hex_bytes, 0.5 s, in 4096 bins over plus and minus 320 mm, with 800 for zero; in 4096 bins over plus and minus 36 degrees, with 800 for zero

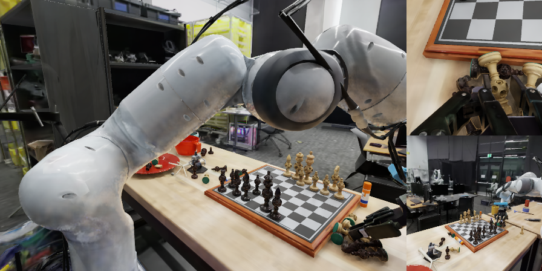R 378 369 473, -67 66 34, 59 19 78, 31. Camera 398, 0 25 97, 100 0 0

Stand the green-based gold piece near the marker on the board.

802801801800800800A6E
